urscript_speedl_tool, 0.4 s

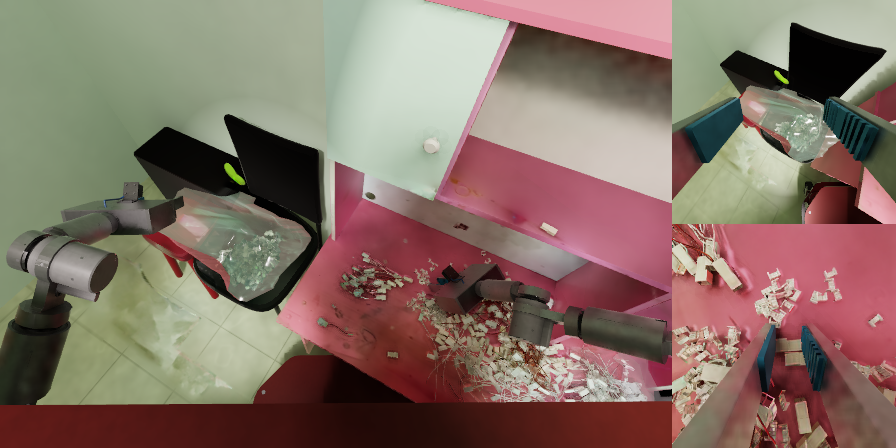R 282 829 331, -30 86 40, 81 0 59, 23. L -376 554 406, 0 67 74, 100 -1 2, 74. Base. Camera 846, 0 84 54, 100 0 0

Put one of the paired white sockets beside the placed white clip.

speedl(in_tool([0.017, -0.016, -0.033, 0.01, -0.02, 0.00]), a=5) # right
rq_move(201) # right
speedl(in_tool([0.000, 0.000, 0.000, 0.00, 0.00, 0.00]), a=5) # left
rq_move(0) # left
set_base([0.000, 0.000, 0.000])
